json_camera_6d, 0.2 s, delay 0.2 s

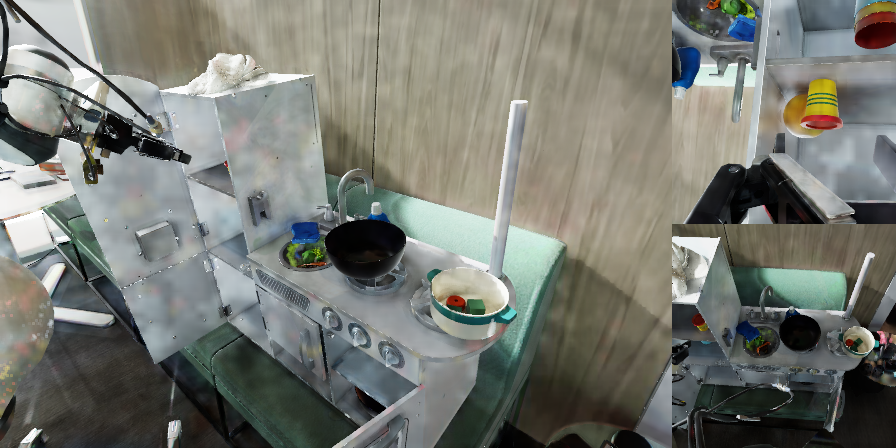R -340 -150 826, 74 23 64, -57 -31 76, 68. Camera 880, 0 -90 -43
{"arm": {"position": [-0.340, -0.150, 0.826], "rotation": [-0.368, 0.925, 0.096, -0.569, -0.305, 0.763], "gripper": 0.068}}

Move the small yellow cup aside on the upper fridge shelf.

{"arm": {"position": [-0.345, -0.166, 0.846], "rotation": [-0.358, 0.908, 0.218, -0.492, -0.382, 0.783], "gripper": 0.068}}
